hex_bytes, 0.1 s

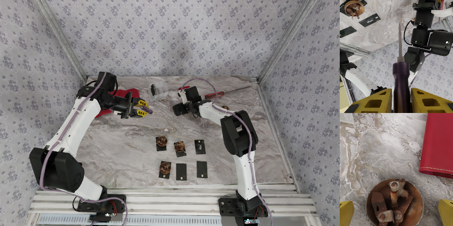R 80 842 589, -29 78 55, 89 2 45, 83. L -97 608 410, 84 53 10, 11 -36 93, 17. Camera 868, 0 84 54, 100 -1 0

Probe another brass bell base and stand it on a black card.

7FE8007FC800800800183800800800800800800FFF
